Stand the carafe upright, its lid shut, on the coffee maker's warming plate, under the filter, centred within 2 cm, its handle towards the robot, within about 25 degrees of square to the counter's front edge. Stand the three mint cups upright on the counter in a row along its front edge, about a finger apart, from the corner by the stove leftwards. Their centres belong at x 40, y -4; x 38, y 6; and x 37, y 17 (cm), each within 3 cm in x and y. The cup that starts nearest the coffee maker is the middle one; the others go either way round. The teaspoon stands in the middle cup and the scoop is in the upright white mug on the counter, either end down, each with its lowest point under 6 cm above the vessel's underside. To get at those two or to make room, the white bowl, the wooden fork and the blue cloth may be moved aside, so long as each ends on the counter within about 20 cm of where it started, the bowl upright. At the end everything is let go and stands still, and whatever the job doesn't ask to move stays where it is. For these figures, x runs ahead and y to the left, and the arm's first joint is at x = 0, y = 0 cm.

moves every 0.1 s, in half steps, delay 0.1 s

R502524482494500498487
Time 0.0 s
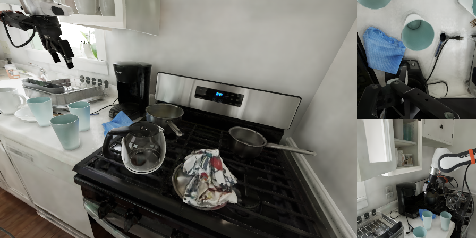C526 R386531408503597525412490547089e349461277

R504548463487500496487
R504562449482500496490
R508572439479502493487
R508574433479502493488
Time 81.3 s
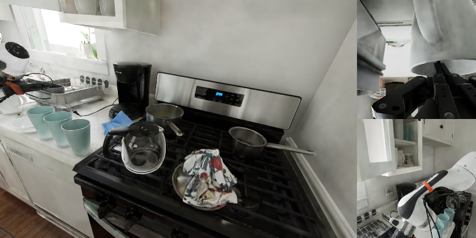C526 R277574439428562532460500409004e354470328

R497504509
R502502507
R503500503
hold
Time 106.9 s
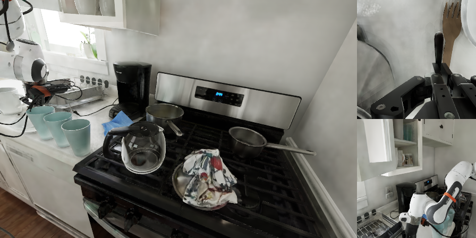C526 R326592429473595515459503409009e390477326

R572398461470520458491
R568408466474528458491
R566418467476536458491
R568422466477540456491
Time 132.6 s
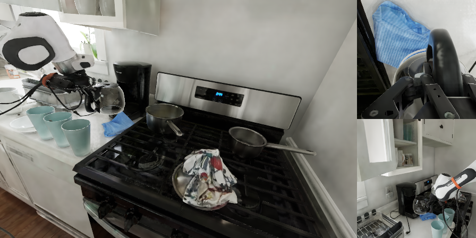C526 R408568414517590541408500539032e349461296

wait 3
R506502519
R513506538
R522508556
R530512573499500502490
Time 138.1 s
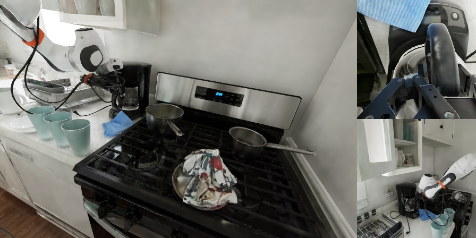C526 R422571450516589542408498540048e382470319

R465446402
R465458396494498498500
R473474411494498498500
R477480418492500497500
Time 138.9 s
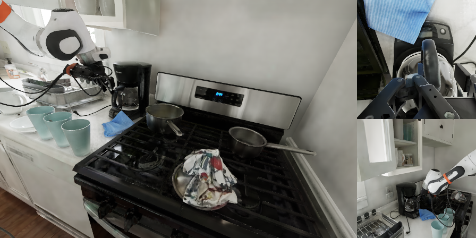C526 R416561435516589542408498540048e364462307

R487490451
R487492456
R489492458
R488492460
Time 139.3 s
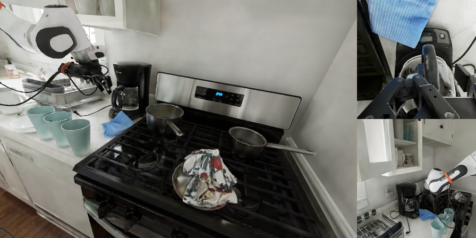C526 R415559431517589542408498540048e359461304

R489494465
R489494469
R491496476
R492498479
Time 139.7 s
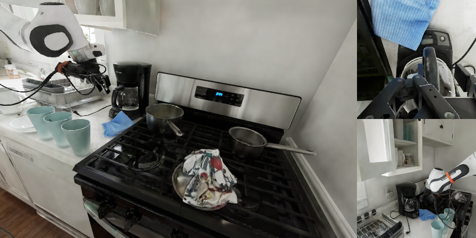C526 R414558429517589542408499540048e356461302

R492500480
R491502482
R494500485
R495498490
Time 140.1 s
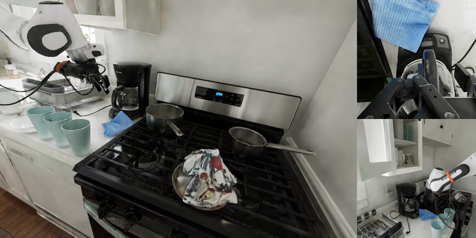C526 R413558427516590541408499539048e355461301

R497498495
hold
hold
hold
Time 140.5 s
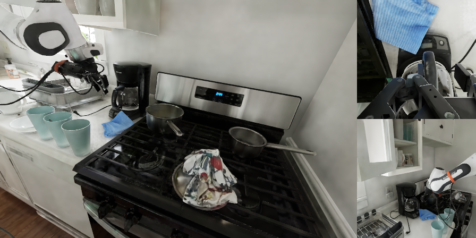C526 R413558426516590541408499539048e354461300

hold
hold
hold
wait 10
R501498503
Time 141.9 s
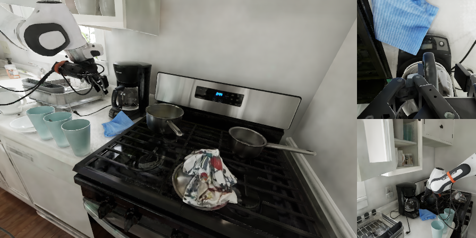C526 R413558426516590540408499539048e354461301

R501498503
R501498503
R501498503
R501498503
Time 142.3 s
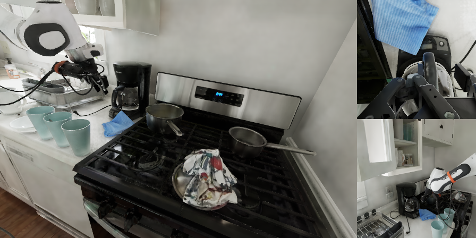C526 R413558426516590540408499539048e354461301

R501498503
hold
hold
hold
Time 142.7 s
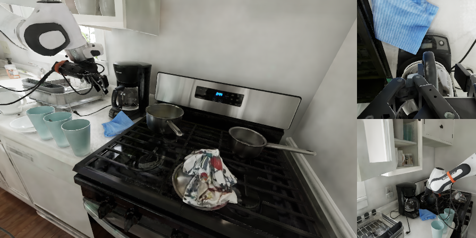C526 R413558426516590541408499539048e354461301

hold
hold
hold
hold
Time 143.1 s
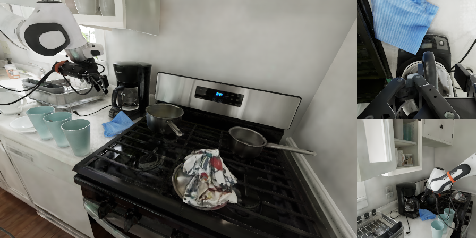C526 R413558426516590541408499539048e354461301

done
